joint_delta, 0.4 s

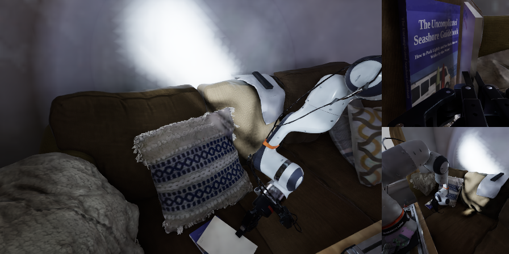R joints 7 73 20 -109 85 135 -87, 298 392 235, -28 85 -45, -8 44 89, 7. Camera -15 762 994, 76 -33 -56, -36 -93 7

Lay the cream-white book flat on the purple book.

R500517505517513513497493
